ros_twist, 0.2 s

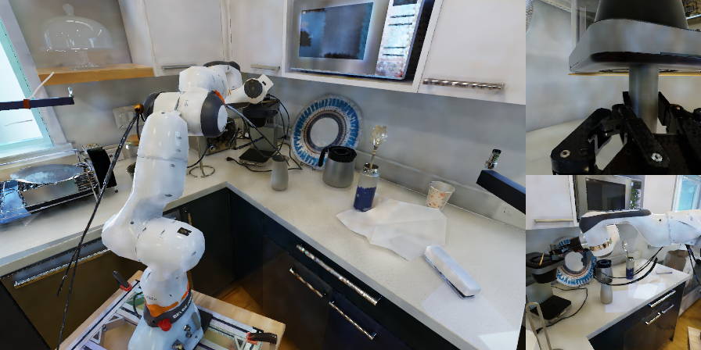R 876 96 383, 90 34 -29, -35 94 0, 32. Camera -317 -402 626, 82 32 -47, 36 -93 0

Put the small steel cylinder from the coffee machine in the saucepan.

twist: {linear: {x: -0.051, y: -0.005, z: 0.071}, angular: {x: -0.01, y: 0.05, z: 0.00}}
gripper: {position: 0.000}
